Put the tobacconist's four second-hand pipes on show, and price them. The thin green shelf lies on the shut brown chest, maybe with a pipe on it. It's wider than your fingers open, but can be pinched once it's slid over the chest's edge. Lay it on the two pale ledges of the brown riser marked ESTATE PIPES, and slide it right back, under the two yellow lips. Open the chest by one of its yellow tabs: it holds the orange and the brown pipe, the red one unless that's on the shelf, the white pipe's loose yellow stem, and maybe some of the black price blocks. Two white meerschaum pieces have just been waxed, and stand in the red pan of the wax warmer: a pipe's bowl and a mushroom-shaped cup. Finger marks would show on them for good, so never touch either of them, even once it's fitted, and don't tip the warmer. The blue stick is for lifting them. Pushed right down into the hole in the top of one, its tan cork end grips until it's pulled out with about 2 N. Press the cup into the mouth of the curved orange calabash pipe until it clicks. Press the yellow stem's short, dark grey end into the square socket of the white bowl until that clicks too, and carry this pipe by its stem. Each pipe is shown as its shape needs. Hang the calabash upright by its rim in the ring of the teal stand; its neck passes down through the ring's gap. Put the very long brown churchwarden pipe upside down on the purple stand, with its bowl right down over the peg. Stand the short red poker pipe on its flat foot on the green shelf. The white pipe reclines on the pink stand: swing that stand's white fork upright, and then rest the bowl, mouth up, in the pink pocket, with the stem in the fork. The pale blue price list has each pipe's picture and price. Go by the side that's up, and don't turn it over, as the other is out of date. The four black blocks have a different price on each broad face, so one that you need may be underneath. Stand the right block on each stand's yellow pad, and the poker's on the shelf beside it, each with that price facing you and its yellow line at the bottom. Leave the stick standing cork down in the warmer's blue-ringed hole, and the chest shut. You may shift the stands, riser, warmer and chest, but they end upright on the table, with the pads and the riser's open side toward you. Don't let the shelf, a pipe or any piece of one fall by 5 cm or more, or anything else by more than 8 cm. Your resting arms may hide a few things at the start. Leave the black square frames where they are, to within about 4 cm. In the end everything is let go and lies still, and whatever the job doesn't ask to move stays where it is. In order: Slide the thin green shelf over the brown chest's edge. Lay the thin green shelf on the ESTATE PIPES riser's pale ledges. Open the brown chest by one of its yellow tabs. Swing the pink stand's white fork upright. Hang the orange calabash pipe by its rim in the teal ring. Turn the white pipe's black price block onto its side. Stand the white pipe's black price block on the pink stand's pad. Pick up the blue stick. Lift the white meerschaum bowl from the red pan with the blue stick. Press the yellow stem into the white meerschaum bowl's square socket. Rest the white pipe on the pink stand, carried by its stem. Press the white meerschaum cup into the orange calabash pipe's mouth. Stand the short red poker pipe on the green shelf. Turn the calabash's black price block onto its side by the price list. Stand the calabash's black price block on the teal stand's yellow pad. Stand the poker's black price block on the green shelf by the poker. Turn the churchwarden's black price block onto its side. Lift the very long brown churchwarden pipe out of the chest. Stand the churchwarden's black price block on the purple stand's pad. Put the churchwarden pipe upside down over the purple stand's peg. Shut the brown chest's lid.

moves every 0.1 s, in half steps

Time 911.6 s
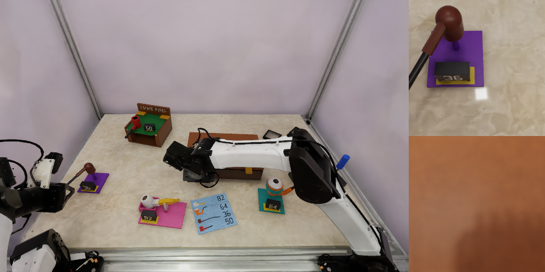C540 R497644371503580559600500495022 L402624336506570571600499493027

R505508513507502499500
R504504515509502500500
R504498515511502501500
R502498514512500499500
R503496513512500499500
R503496513512500499500
R504496515512502499500
R504496515512502499500
R503498513511500501500
R503498513509500500500
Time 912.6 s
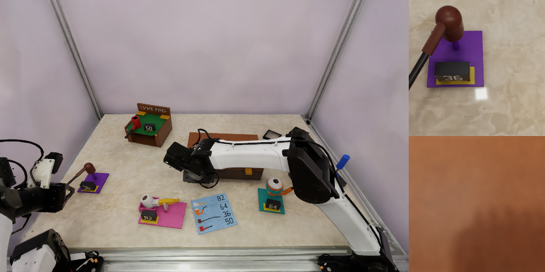C540 R497645371503581559600500495022 L402624336506570571600499493027

R503498513509500500500
R501498512509500500500
R500498509509500500500
R500498509509500500500
R500498509509500500500
R501498512509500500500
R501498512509500500500
R501498512509500500500
R502498510509500500500
R500498504504500500490
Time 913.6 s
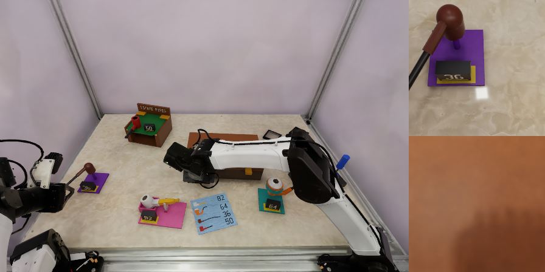C540 R497645371503581559600500495022 L402624336505570571600499493027

R500500500500500500490
R500500500500500500526
R501498503501500498526
R503498504503500499521
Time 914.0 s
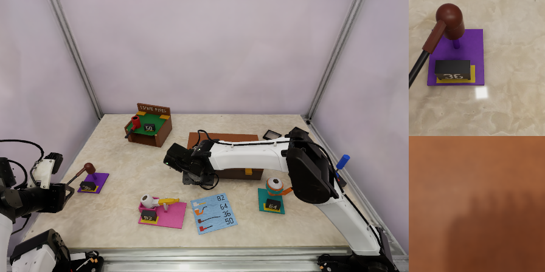C540 R496648369501583555600501497046 L402624336505570571600499493027

R505486512508502497500
R506476514513502497500
R507474517513504497500
R507474517513504497500
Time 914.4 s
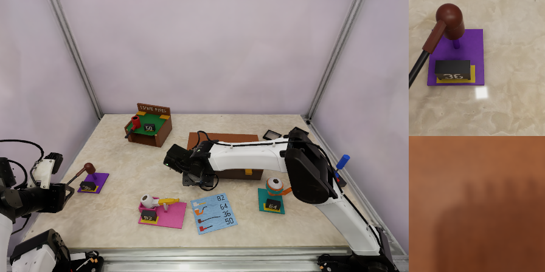C540 R496648369501584554600501497047 L402624336505570571600499493027

R507452499513504497500
R505430480513502497500
R511410463510502498500
R514390449506502501500
